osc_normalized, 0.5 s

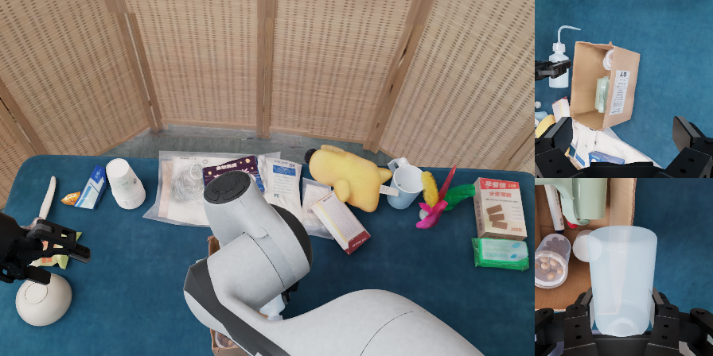R 331 17 224, -20 -22 -96, 26 -95 17, 43. L 307 339 396, 0 -56 -83, -27 80 -54, 85. Camera 77 20 1126, 50 2 -87, 8 -100 2

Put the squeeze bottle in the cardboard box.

[0.164, 0.301, -0.009, -0.034, -0.015, -0.085, 0.93, 0.000, 0.000, 0.000, 0.000, 0.000, 0.000, -1.00]
